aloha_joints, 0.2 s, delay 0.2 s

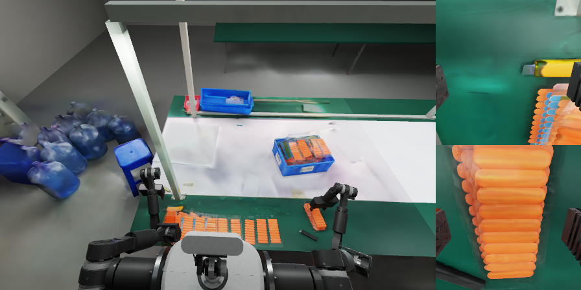R joints -80 50 113 -93 34 117 -25, 451 -659 76, -1 -1 -100, 13 -99 1, 79. L joints -114 -108 86 -106 21 129 9, 472 419 118, -3 -2 -100, 1 -100 2, 80. Camera -81 -24 1310, 66 3 -75, 4 -100 -1
[-1.989, -1.887, 1.507, -1.845, 0.375, 2.255, 0.154, 1.00, -1.402, 0.878, 1.979, -1.629, 0.601, 2.044, -0.438, 0.99]

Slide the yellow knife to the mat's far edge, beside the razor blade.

[-1.989, -1.887, 1.507, -1.845, 0.375, 2.255, 0.154, 1.00, -1.354, 0.848, 1.999, -1.679, 0.623, 2.139, -0.419, 1.00]
